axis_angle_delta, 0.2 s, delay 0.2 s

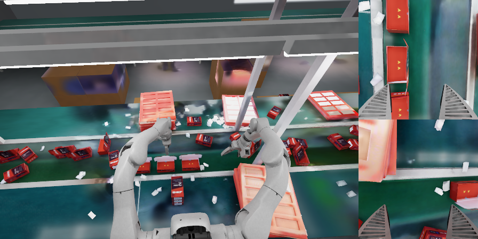R 557 -363 200, 10 25 -96, 0 97 25, 118. L 643 98 225, 16 0 -99, 99 0 16, 98. Camera -107 34 1324, 68 -3 -73, -6 -100 -2

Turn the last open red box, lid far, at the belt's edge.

right position: 0.0 0.0 0.0; rotation: 0.79 -0.40 0.46 0.1; gripper: 11.8
left position: 0.3 0.9 1.9; rotation: 0.32 0.93 -0.16 1.3; gripper: 10.0
